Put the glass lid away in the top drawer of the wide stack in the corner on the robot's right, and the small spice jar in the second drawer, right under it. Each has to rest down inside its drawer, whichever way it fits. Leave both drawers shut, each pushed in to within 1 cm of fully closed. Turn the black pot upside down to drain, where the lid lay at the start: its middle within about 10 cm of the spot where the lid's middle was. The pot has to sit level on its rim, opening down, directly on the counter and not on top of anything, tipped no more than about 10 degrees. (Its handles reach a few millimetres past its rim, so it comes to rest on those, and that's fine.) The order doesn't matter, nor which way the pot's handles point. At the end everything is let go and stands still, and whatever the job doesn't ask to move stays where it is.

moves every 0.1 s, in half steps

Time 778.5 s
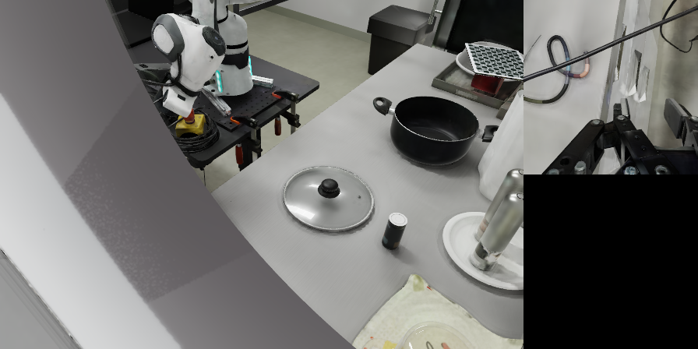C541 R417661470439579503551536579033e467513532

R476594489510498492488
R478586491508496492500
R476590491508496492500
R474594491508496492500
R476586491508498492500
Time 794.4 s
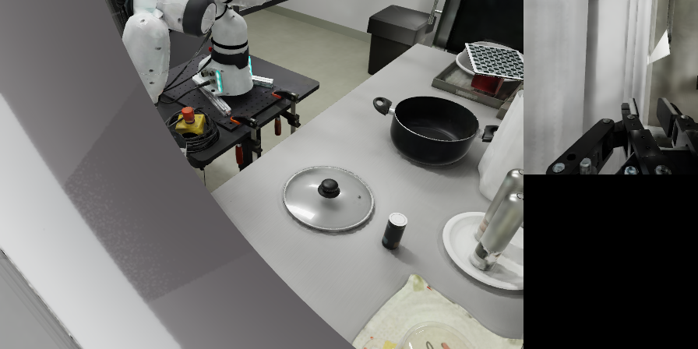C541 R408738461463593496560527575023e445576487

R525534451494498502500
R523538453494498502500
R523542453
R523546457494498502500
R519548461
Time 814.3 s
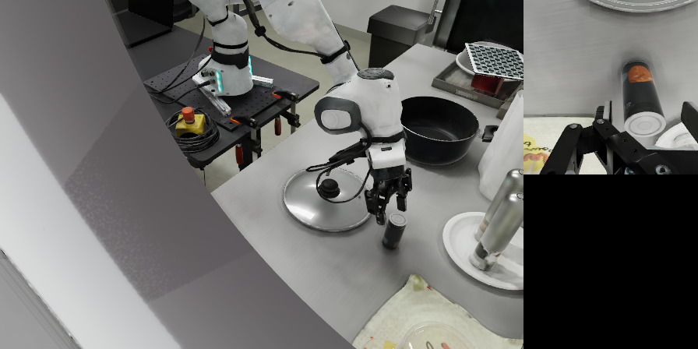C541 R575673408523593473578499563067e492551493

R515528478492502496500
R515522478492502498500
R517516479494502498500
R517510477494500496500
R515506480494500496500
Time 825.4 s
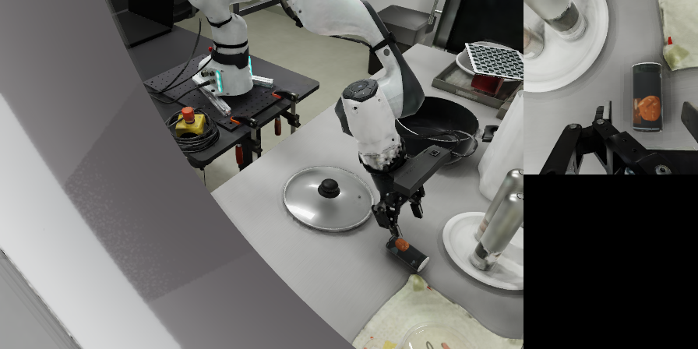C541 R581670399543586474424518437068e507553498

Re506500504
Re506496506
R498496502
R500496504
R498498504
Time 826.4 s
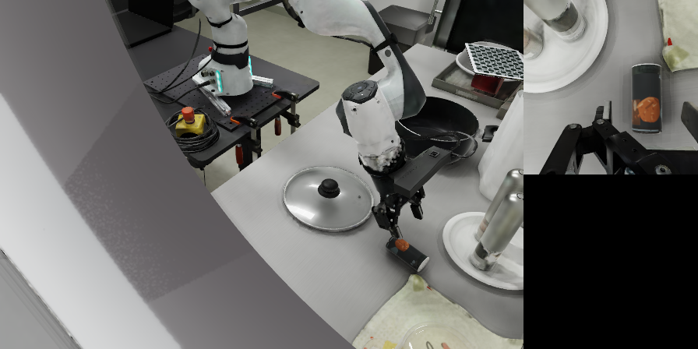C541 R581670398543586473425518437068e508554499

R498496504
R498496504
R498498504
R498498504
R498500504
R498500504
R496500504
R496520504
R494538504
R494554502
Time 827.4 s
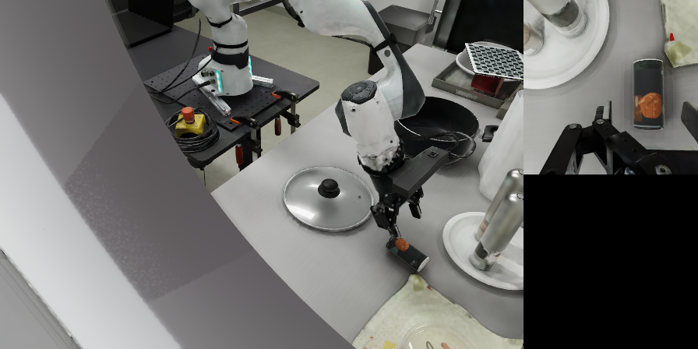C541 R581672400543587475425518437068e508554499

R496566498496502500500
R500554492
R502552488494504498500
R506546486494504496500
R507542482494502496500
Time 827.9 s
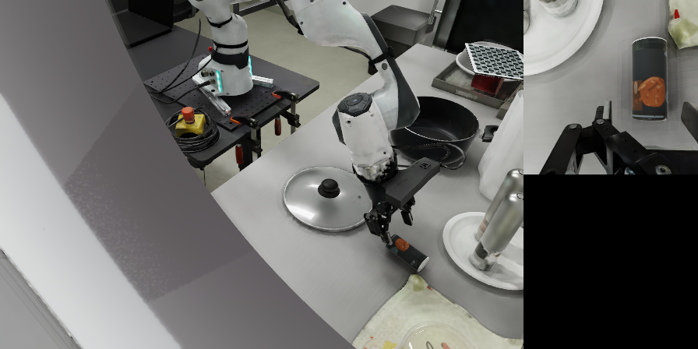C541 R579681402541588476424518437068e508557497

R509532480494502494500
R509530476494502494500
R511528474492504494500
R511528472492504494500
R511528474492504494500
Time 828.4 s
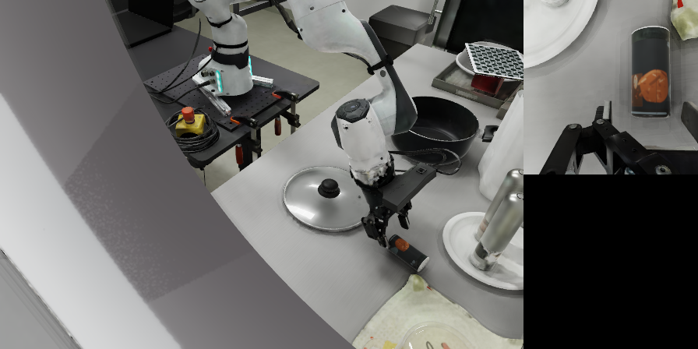C541 R578685403540588475424517437068e508559496

R511530474494504494500
R511530474494504494500
R511524474494502494500
R511518474494502494500
R511512472494504494500
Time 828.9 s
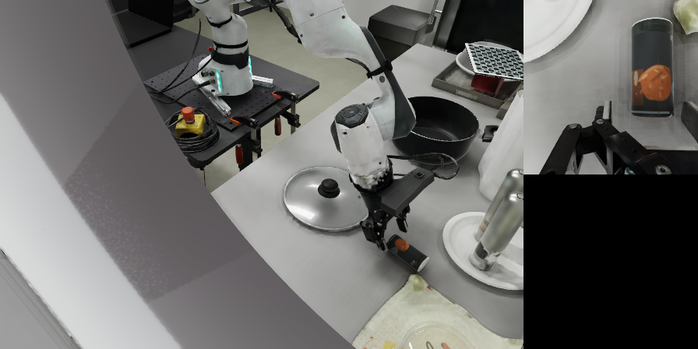C541 R578688403540588476425517437068e509562495

R511508472494504494500
R513508474494504494500
R511510474494504494500
R509510478494502494500
R506510484
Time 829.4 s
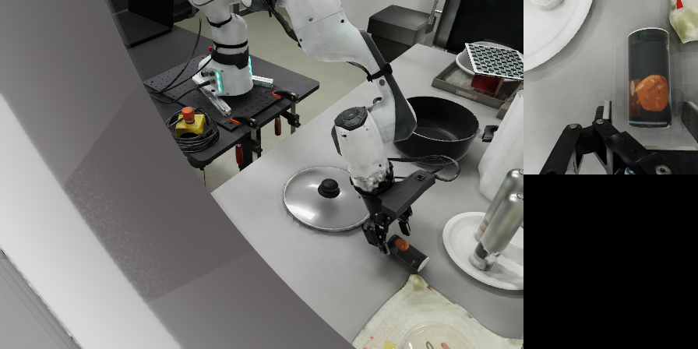C541 R579688401542587473424517437068e508564494

R504506490
R504500496
R504496500
R502494504
R500496504
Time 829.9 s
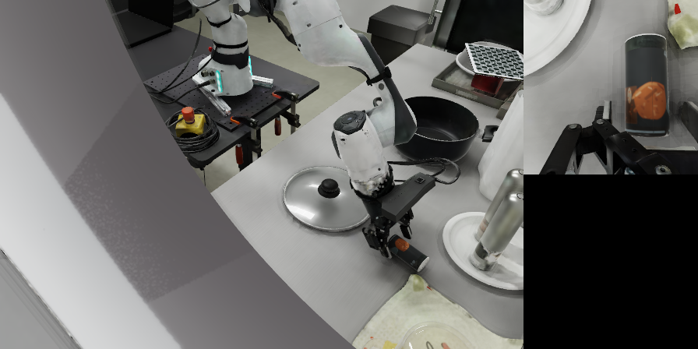C541 R580689399543586472424518437068e508566493

R498498506
R496498504
R496498504
R496498504
R496498504
R496498504
R496498504
R496498504
R496498504
R496498504
R496498504
R496498504
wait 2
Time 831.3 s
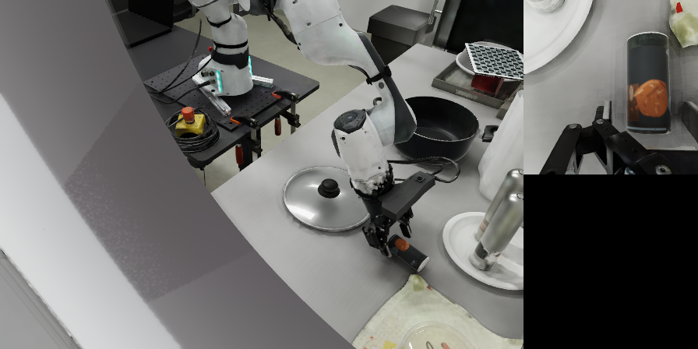C541 R580689400543586472424517437068e508565494

hold
hold
hold
hold
R502502500500502500460
R502502500500502500460
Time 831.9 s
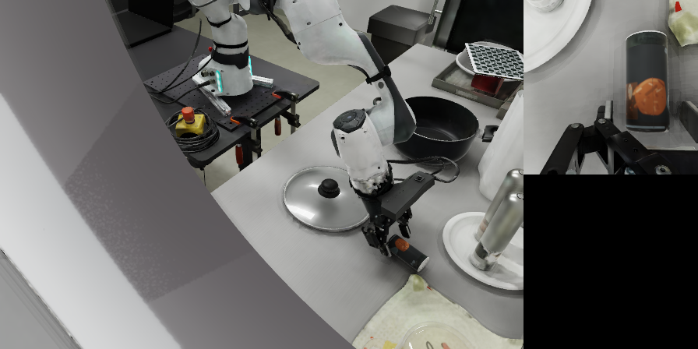C541 R579689400543586472424517437061e508565494

R502502500500502500460
R502500500500502500460
R502500498500502500460
R502500498500502500460
R502500498500502500460
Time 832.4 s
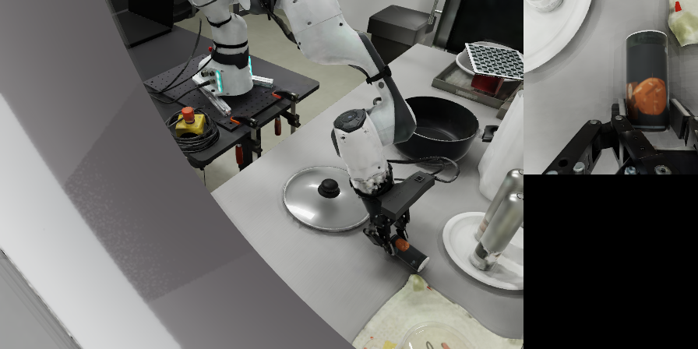C541 R579689400542586472424517437041e508565494

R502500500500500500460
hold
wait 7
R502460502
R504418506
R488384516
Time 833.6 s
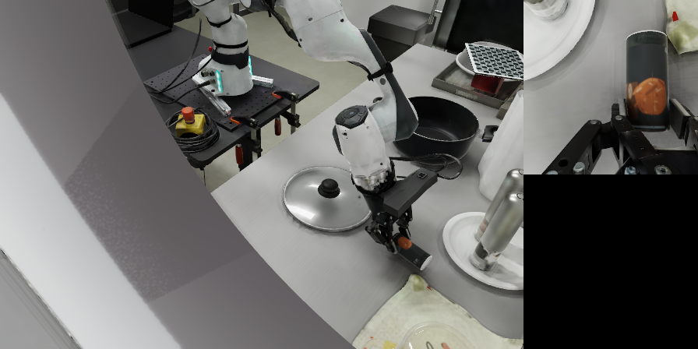C541 R580684399543585471424516437041e507562495

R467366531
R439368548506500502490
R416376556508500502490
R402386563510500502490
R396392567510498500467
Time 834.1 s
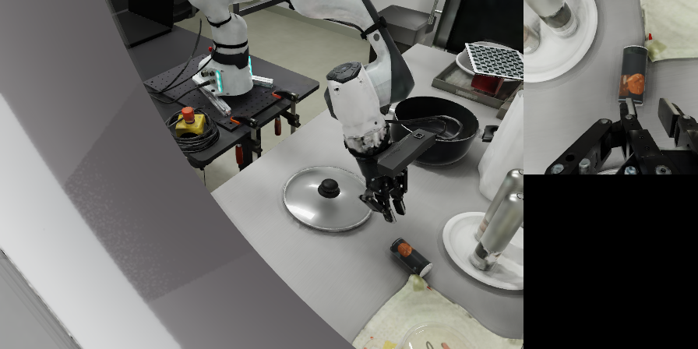C541 R571661401542585469423515438023e502543502

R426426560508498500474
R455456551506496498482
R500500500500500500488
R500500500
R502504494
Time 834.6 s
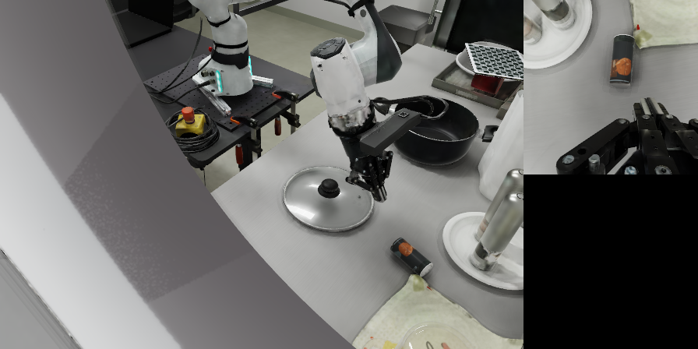C541 R563653405541586469422515439001e496534507

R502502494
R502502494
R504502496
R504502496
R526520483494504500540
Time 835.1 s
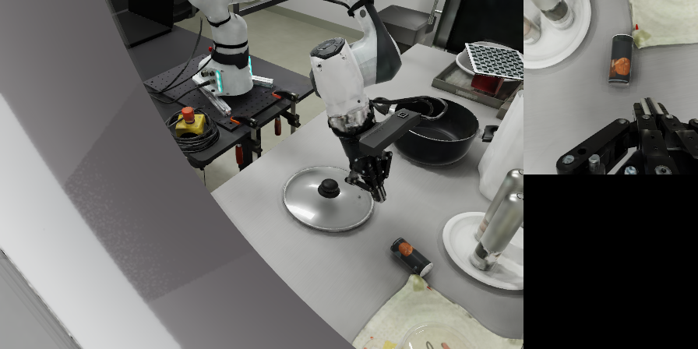C541 R563653405540586469422515439002e497535507

R547538473490506500540
R557546466488508500540
R571560460484510500540
R571562454484510500540
R565560452484510500539
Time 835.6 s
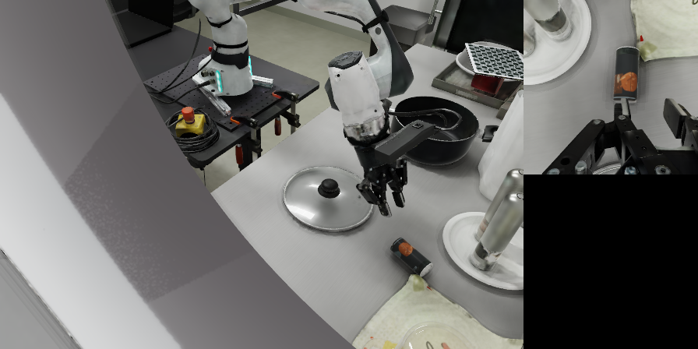C541 R572660402538584461420509441041e505541505

R547544459488508500531
R541536459488506498523
R535528461490506498514
R531526463490506498506
R529524467492506500500
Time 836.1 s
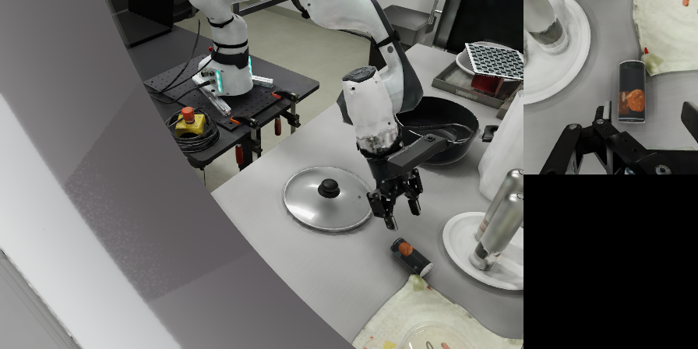C541 R578666398536582456418506443068e511550503

R527524471492504500500
R525520475492504498500
R523520475492504498500
R521520475494504498500e530540499
R521520475494504498500e530540501
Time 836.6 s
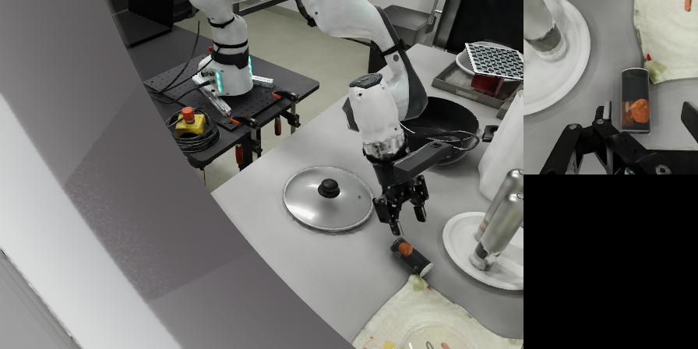C541 R581669396535581453417504445068e515554503

R519516479494502498500
R518512485
R510510486
R504508486
R502506486
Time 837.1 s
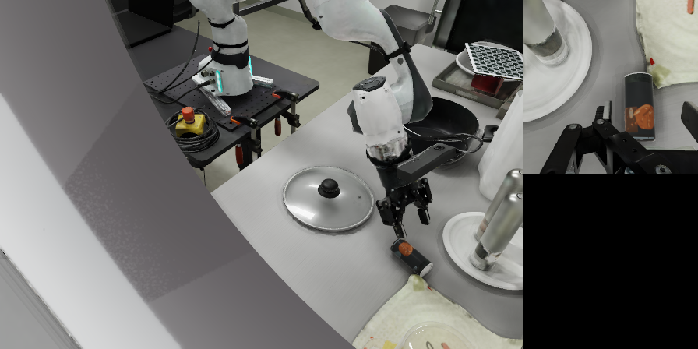C541 R583670395536580452417504445068e517557503

R502506488
R502506490
R502506492
R502504496
hold
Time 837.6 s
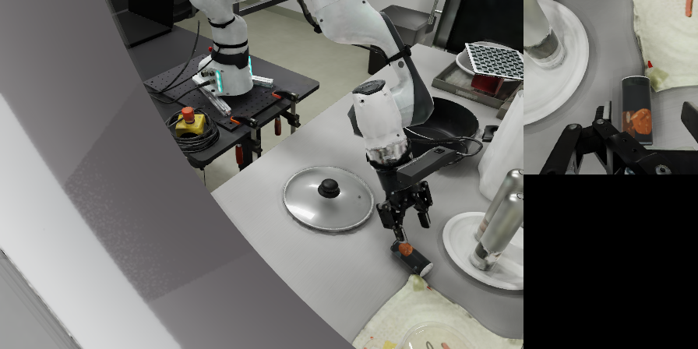C541 R583671393536579451417503445068e518558503

hold
R502496502
R502496502
R500498504
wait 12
R498516502
R498534502
R496552502
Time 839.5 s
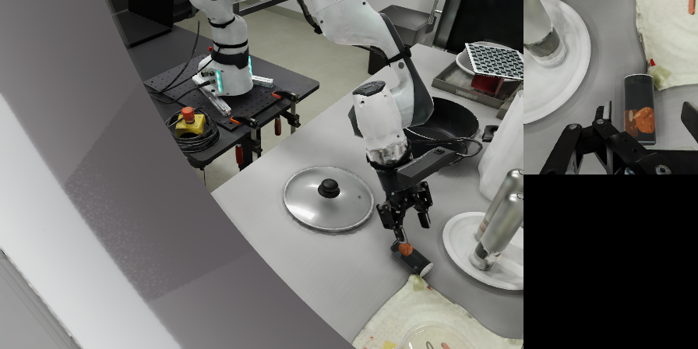C541 R584672394536580451417504445068e518559503

R496564498500500502500
R496554494
R500550488
R506542484
R509538482
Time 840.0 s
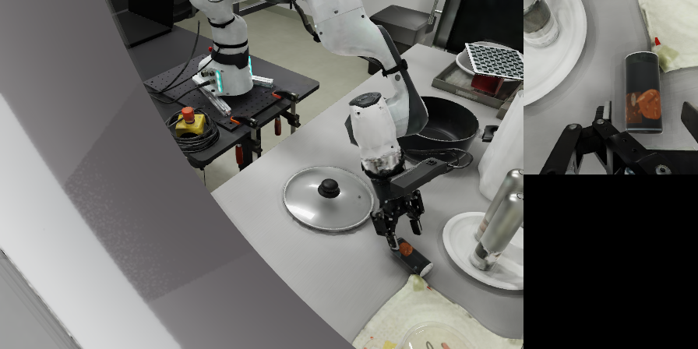C541 R582681397534581452416503445068e518563501

R509530480
R507528478
R507526478
R507526478
R507528478
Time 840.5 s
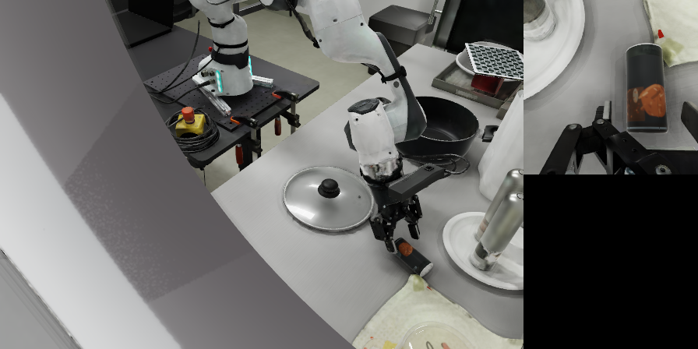C541 R582685397534581452416503445068e518566500

R507528478
R507528480
R509522480
R509516480
R509512478
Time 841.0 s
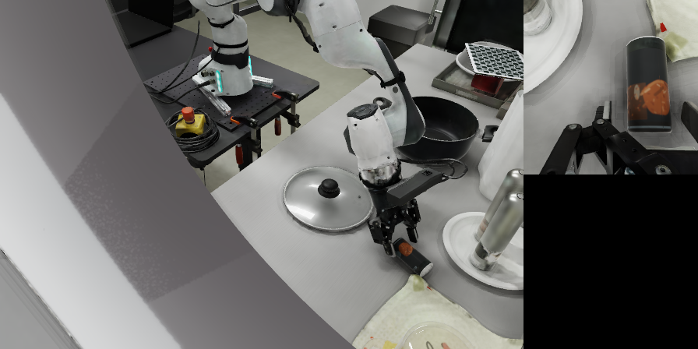C541 R582688397534581452416503445068e518569499

R509508480
R507508480
R505508482
R504508486
R504504492
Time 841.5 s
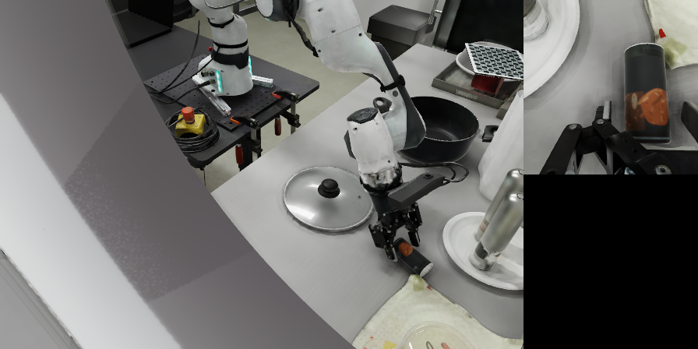C541 R583689394535580451417503445068e518571498

R504502498
hold
R502496504
R500496504
R498498504
R498498502
R498498502
R498498502
R498498502
R498498504
R498498504
R498498504
R498498504
R498498504
R498498504
R498498504
R498498504
R496498504
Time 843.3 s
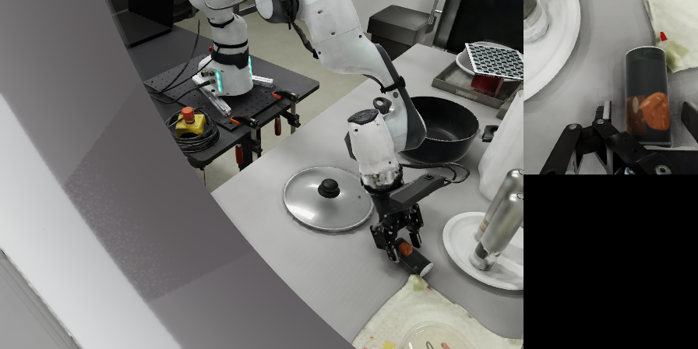C541 R583689394535580451417503445068e518572498

R498500504
hold
hold
hold
hold
hold
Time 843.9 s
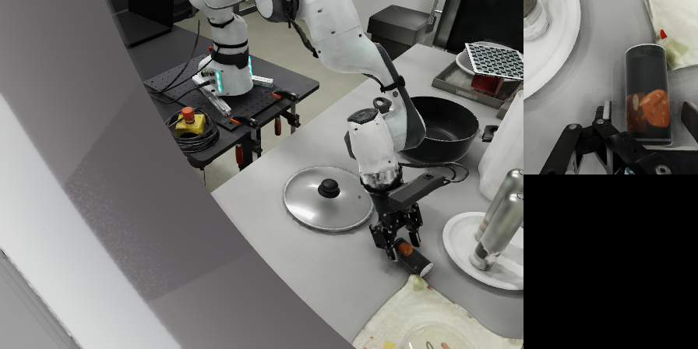C541 R583689395535580451417503445068e518572498

R500500498500500500460
R500500498500500500460
R500500498500500500460
R500500498500500500460
R500500498500500500460
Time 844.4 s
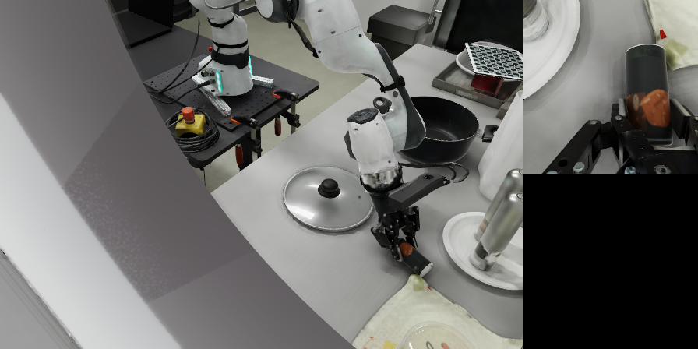C541 R583689394535580451417503445041e518572498

R500500500500500500460
R500500500500500500460
R500500500500500500460
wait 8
R504478504
R508456508
R508434512
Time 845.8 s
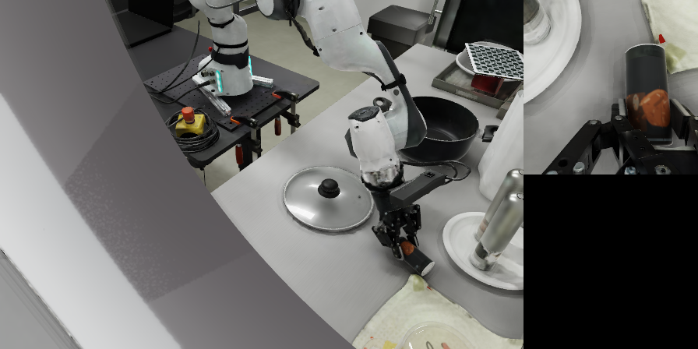C541 R584686394535579450417502445041e518570499

R507422518
R487416522
R467414527
R435408530506500502490
R411402535508500502490
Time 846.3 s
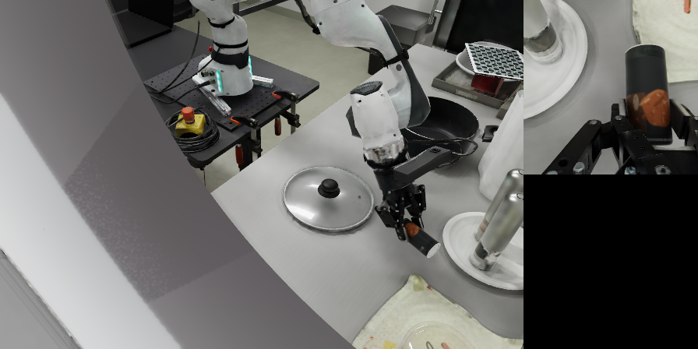C541 R581671395534578448416501446041e516557503

R393398537508498500490
R387396541508496500490
R419426538506494500490
R455454535506494500490
R487482532504492500490
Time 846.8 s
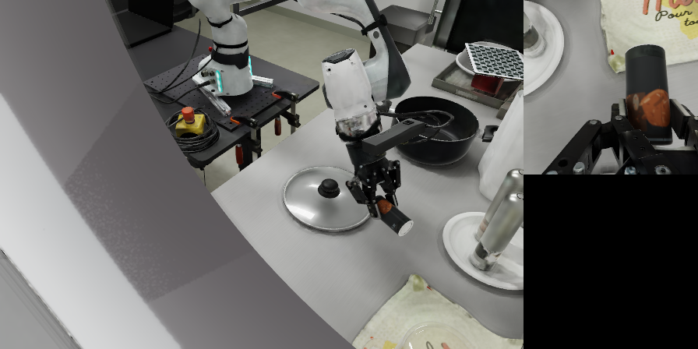C541 R564656397533580449415502447041e505540506

R507498526504492500490
R511504518502494500490
R506500508
R504496502
R502496498
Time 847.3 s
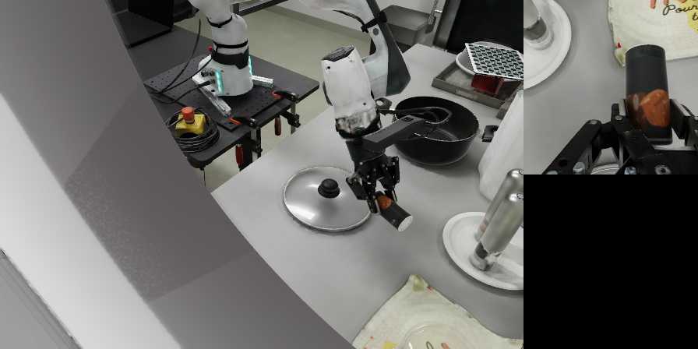C541 R565656401534580451416502445041e504539507

R502496496
R500496496
hold
hold
hold
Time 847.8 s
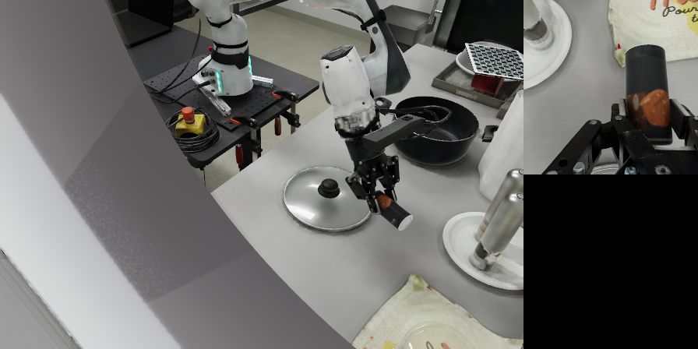C541 R565656400535580451417502445041e503539507

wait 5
R474500511498490508490
R447498524496482516490
R429496534497478520490
R413494546497474524490
R408490555497470526490
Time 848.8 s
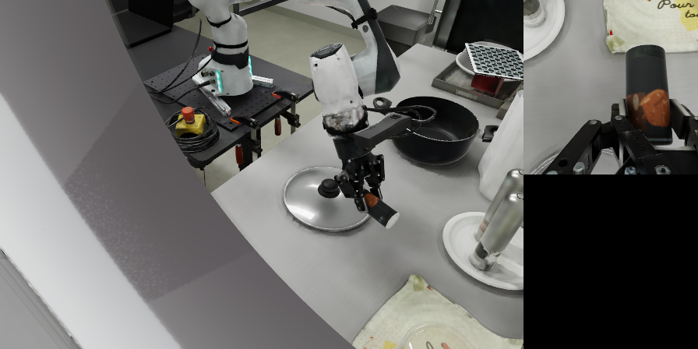C541 R556656402532582453423494437041e499536507

R412490559497470526490
R410490561499468526490
R410490565499466528490
R414490560499468526490
R412490563499468526490
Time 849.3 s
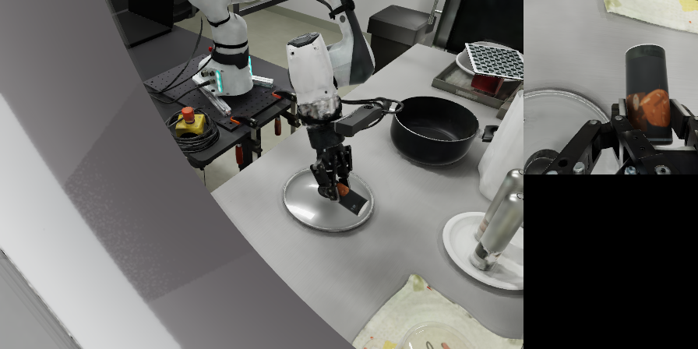C541 R541655409528586457438482424041e492528512

R410490563499466526490
R414492560499468524490
R412492561499468524490
R410490561499466524490
R416490558499468524490
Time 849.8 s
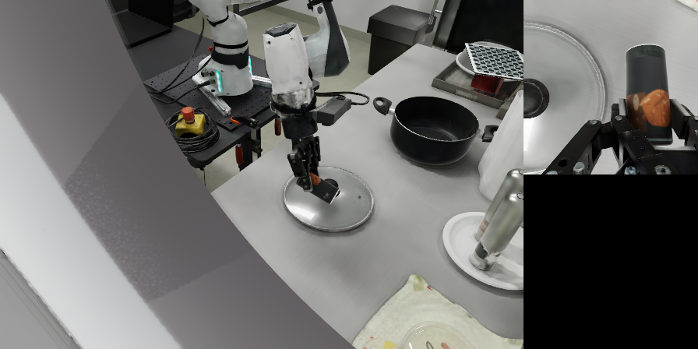C541 R525654417523589460457473414041e485522517

R414490558501466524490
R414490560501464524490
R418490556501466522490
R414490556501466522490
R414490558501466524490
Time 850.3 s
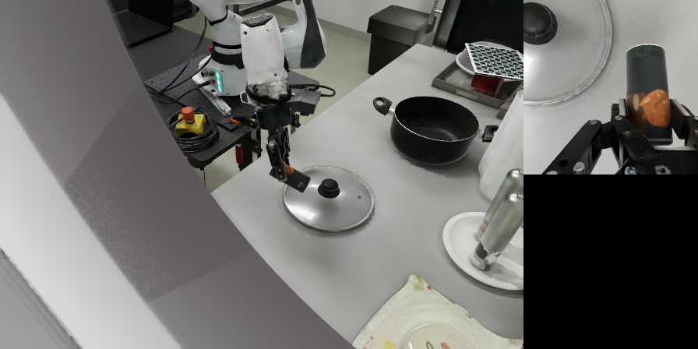C541 R509653424519592465479469407041e479517523

R418490556501466522490
R418490556501466522490
R414490556501464522490
R418490554503466522490
R418490556503466522490
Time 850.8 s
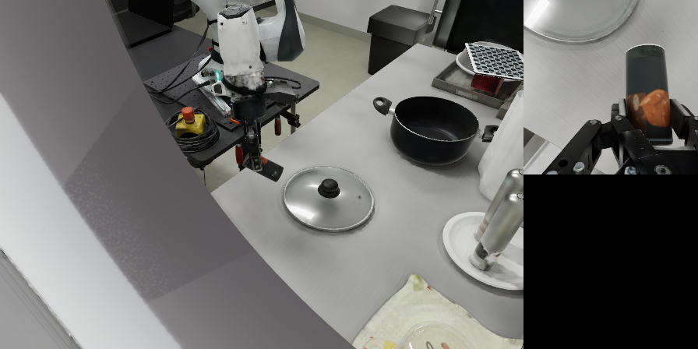C541 R494652432514594469502468405041e475514530

R416490556503464522490
R417490552503466520490
R413490552503464520490
R410490555505464522490
R415490552505466520490
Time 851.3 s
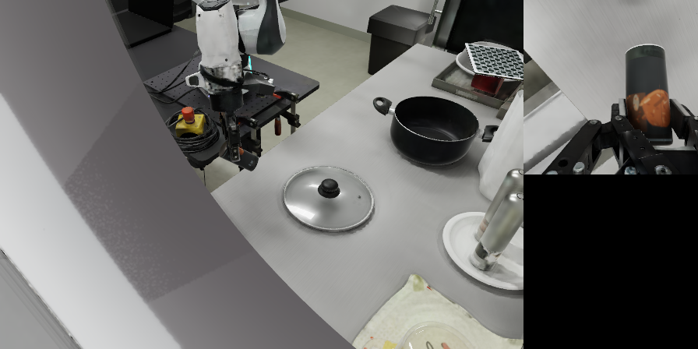C541 R479651439510596473526472408041e472511537

R413490552505466520490
R411490553505464520490
R417492550505464520490
R415492552505464520490
R413492552507462520490
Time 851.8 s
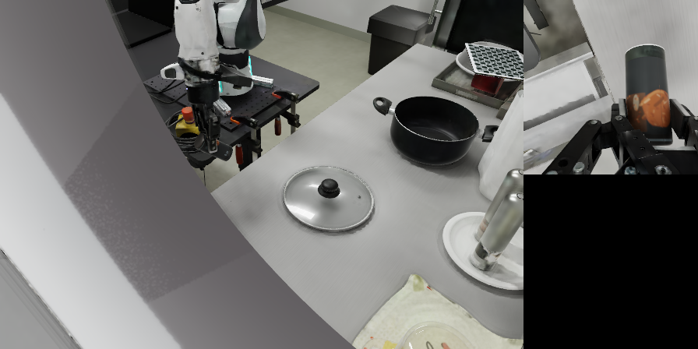C541 R463650447505597478548478415041e470509543

R419492550507466518490
R415492550507464518490
R417492550507464518490
R421492548506466516490
R443494538504476512490
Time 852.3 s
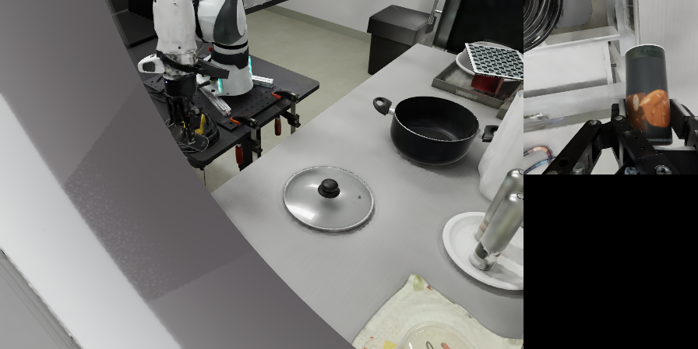C541 R450649453500598482565486425041e469508547

R453494533504478510490
R461496529504480510490
R463496529504480510490
R465496527504484510490
R469498525504486508490
